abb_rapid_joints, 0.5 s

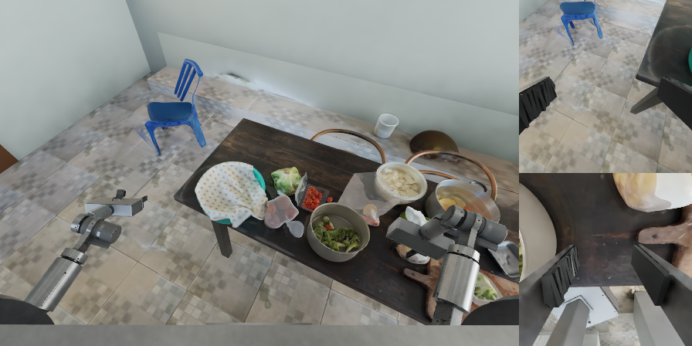R joints 100 -90 -45 -101 -12 100 -1, 418 -518 150, 8 -1 -100, -49 -87 -3, 50. L joints 83 81 -92 -81 12 43 -18, 636 527 164, 74 -1 -67, -3 -100 -1, 96. Torso joints 292. Base. Camera 65 -1 1028, 63 0 -77, 0 -100 0
T_ROB_R: MoveAbsJ [99.6,-89.9,-45.5,-101.4,-11.6,100.4,-1.4], vmax, fine, tool0;
T_ROB_R: g_MoveTo 49.6;
T_ROB_L: MoveAbsJ [83.2,80.6,-92.3,-80.9,11.9,43.3,-17.6], vmax, fine, tool0;
T_ROB_L: g_MoveTo 96.0;
Set_torso [292.1];
Set_base [0.0,0.0,0.0];

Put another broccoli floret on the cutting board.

T_ROB_R: MoveAbsJ [115.4,-95.9,-51.9,-84.5,-26.9,96.9,21.1], vmax, fine, tool0;
T_ROB_R: g_MoveTo 50.0;
